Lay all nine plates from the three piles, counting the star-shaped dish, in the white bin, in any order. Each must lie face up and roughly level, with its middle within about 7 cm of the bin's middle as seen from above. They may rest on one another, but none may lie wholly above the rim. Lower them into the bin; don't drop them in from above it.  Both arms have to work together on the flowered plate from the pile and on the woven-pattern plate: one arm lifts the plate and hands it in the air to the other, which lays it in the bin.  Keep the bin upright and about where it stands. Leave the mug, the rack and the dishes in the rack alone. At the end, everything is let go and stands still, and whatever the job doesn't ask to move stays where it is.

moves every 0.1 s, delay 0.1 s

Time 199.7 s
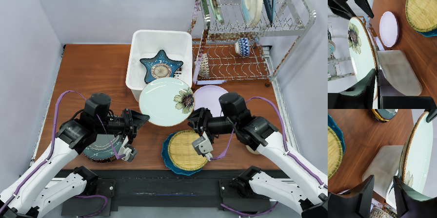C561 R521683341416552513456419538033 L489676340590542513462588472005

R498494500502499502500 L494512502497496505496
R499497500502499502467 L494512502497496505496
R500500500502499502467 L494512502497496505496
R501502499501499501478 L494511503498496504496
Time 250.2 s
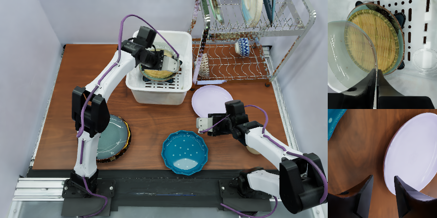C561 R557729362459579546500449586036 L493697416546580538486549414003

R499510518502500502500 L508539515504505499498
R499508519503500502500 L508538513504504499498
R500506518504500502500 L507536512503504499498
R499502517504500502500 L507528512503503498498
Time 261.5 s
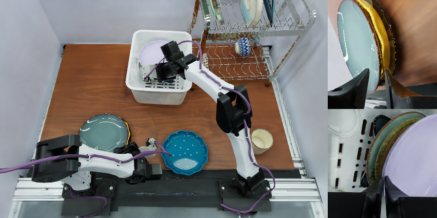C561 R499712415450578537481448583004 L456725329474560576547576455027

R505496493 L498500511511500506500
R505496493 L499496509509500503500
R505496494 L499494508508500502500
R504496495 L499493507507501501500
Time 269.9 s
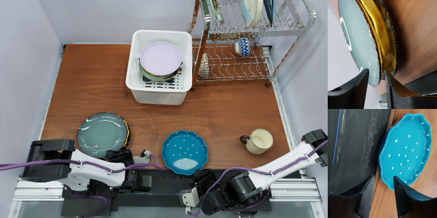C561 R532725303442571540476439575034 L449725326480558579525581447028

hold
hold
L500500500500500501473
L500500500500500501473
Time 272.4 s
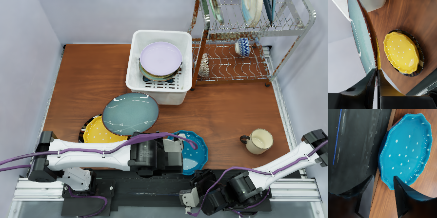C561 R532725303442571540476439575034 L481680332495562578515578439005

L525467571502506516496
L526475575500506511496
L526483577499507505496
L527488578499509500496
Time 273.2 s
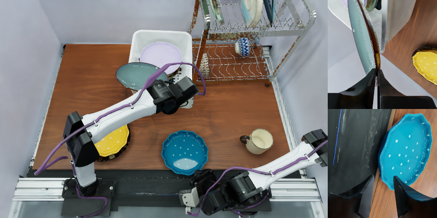C561 R532725303442571540476439575034 L489681375486571569497569428005

L530475578512517483496
L530469575515517482496
L528466566516516483496
L525463560518516483496
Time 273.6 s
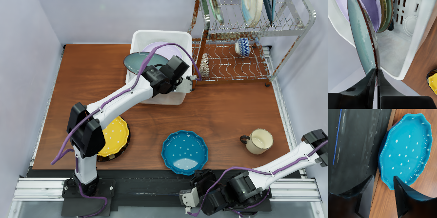C561 R532725303442571540476439575034 L491685394498573568493568427005

L523459550518514484496
L522456544519512484496
L521456534518509486496
L522457527517507487496
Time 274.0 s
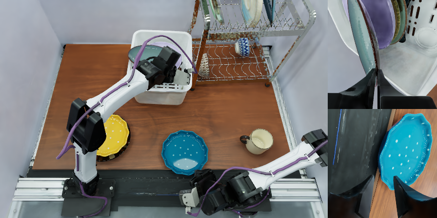C561 R532725303442571540476439575034 L492686404508572569490569429005

L521458521516505488496
L520458519516504488496
L518456519517503488496
L517455519517502488496
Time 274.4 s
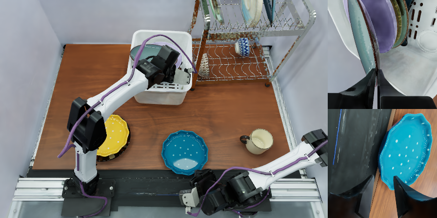C561 R532725303442571540476439575034 L493687405511572568488569429005

L517456518516502488496
L515458516515501489496
L513461514513501489496
L510466512512500490496
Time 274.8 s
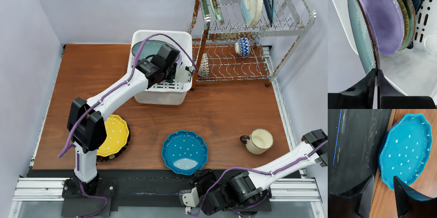C561 R532725303442571540476439575034 L495684407514568572489573433005

L507473509510500492496
L505480505507500494496
L502484502505500496496
L500489501503500497496
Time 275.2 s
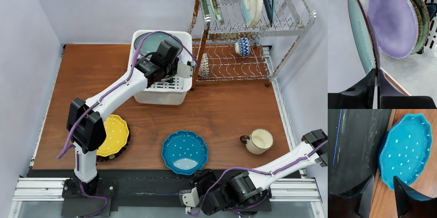C561 R532725303442571540476439575034 L497678410518562576493578438005

L500495500
hold
L501505500
L500507500
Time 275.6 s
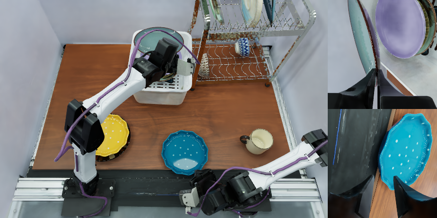C561 R532725303442571540476439575034 L497675410520559579496581441005

L500507500
R499501501502499500500 L502511502499499501496
R499502502503499501500 L505515503
R497504505504499501500 L508525507501498502496
R495507508504499502500 L510535512502497502496
R496512511503500501500 L511547513502496503496
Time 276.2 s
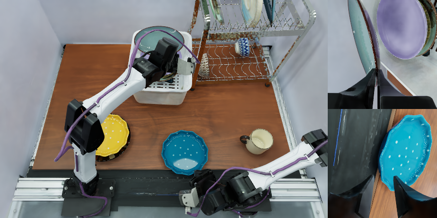C561 R531725302442571539476438575034 L498674411520557580497582442005

R497516513502500500500 L511558512501495504496
R496516513500499499500 L508562509500495505496
R495516509497498499500 L505559506500495504496
R494515507494497498500 L502551504500496503496
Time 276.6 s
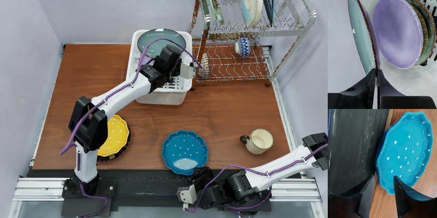C561 R531729306443571542477438575034 L501684413519555581497583444005

R494515505492496498500 L500542504501496502496
R495515503492496498500 L500535504501496502496
R497515501492495498500 L500534504500496502496
R497513499494494498500 L499531503499496503496
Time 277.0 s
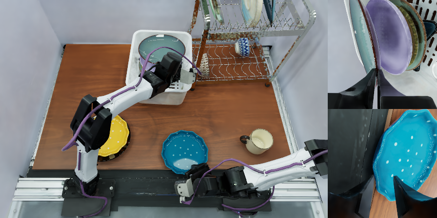C561 R530732309445574538478443579034 L501691414518554582498584446005

R498512499495495498500 L499530501498496504496
R499509498496495499500 L498529500497497504496
R500508498498496499500 L497528499497497504496
R501506498499497499500 L498528499497497504496
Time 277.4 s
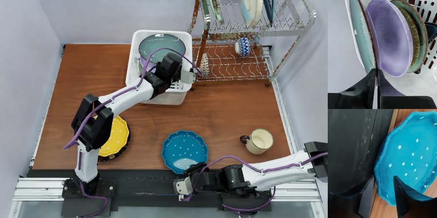C561 R529734310445577533475448581034 L502692415518552583499585447005

R501505498 L498528499497497504496
R501505499 L497527499497497504496
R501505499 L498520498497498503496
R501504499 L498509498
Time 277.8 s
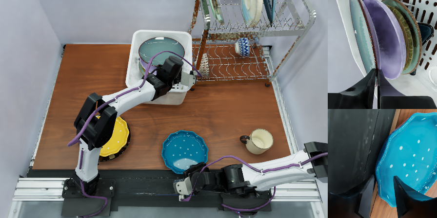C561 R529734309445577532474448581034 L501697415515554583497584446005

R501503499 L499502498
L499502499
L499502498
L499502498
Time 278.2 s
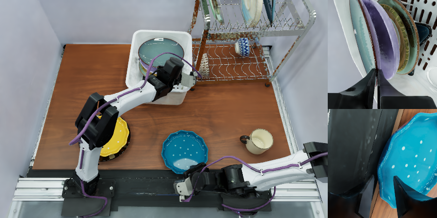C561 R529735309445578531473448581034 L501698415514554583498584446005

L499502499
L499502498
L499502498
L499502498
L499502499
L499502499
L499502499
L499501499
hold
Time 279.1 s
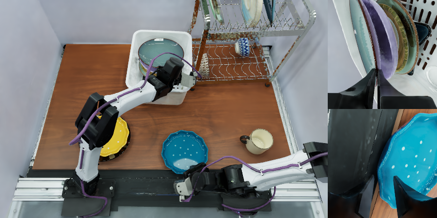C561 R529735309445578531473448581034 L501698415514554583498584446005

hold
hold
hold
hold
R501501501500500500466 L501500500500501500532
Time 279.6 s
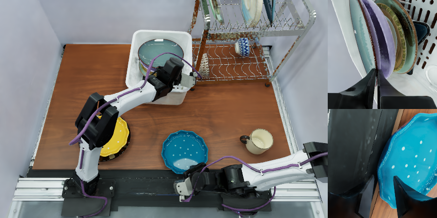C561 R529735309445578531473448581034 L501699414514555583497583445005

R501501501500500500466 L501500500500501500532
R500500500500500500478 L501500500500501500527
R499498501500500501493
R499498501500500501493
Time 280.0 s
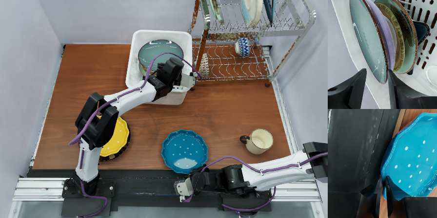C561 R529736309445578530472449581008 L501699414514555583497583445036

R498498501500500501493
R499498501
R499498501 L501502499496501499500
R499498501 L501504499493501499500
R499498500 L501507499488501498500
L501507500484501498500
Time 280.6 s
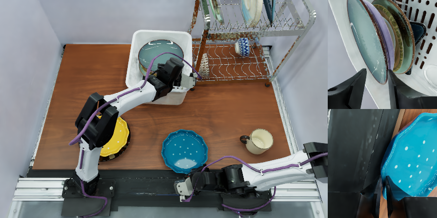C561 R529735309445578530472449581008 L502699414515557581496582443036

L500511501481500497500
L498522499478499499500
L497532495475499501500
L496536493473500502500
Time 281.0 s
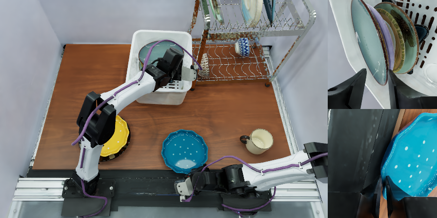C561 R529735309445578530472449581008 L503695415519565574499575434036

L495536493475499502500
L494534492477499501500
R499496500 L493528490482499502500
R498493500501501501493 L493523488486499502500
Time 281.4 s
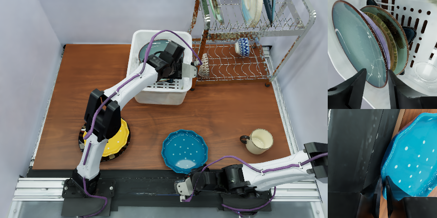C561 R530735309445578530472449581008 L503699415520576562499563422036

R498484501503501501493 L494509484490498503500
R498475501504501502493 L496497482493498502500
R494461503504502502493 L496482475493497502500
R489448505505502503493 L495471468493497501500
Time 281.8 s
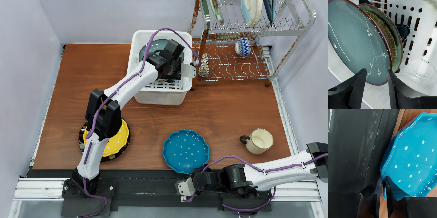C561 R531734309446579530471449581008 L503699413520579558499559419036

R480436510505503503493 L483459460493494497500
R475429514505503502493 L469452454493491493500
R470421520505504502493 L447454450492486489500
R468419524505503500493 L435464448490483487500
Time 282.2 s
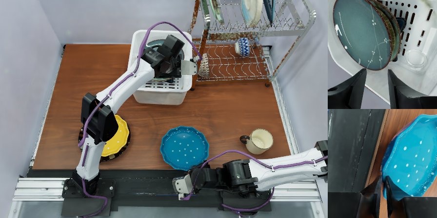C561 R526718309446578531473449582008 L500685406522578558505558419036

R468422529505502498493 L425484450487480488500
R468425531504501498493 L424500452485479490500
R467430536504500498493 L427515450483479492500
R466434541504500499493 L430522448481479492500
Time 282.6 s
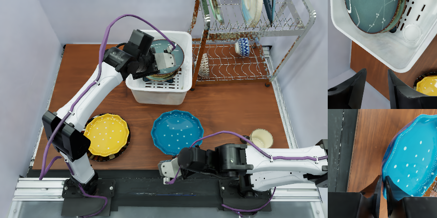C561 R517697317449579534477450583008 L477672393522576561528555421036

R463441549504500500493 L433525444482478492500
R460446555505499501493 L434525441482477492500
R459456563505499502493 L439529435482477493500
R459463568506498504493 L443532432482477493500
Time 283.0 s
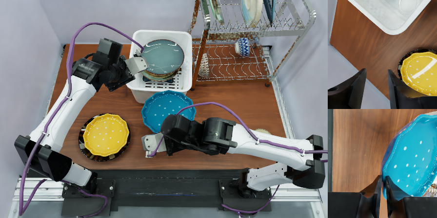C561 R507682332453581536480451585008 L454673380514580559550546426036

R462471574506498505493 L452541428481476493500
R465474577507497505493 L459547425480475493500
R470477581508496506493 L473555424478475494500
R474478583509496507493 L484561424478474495500
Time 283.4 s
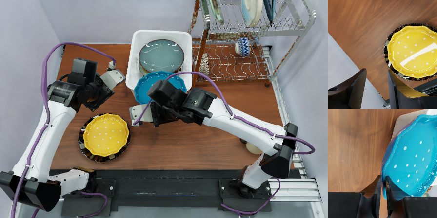C561 R498680353456582537483452586008 L438680361506583555569536437036

R481481585509495508493 L504566432479477501500
R485482587510495508493 L518568440481480506500
R490483585511495508493 L535559455489488512500
R494483583512495508493 L540550466498491516500
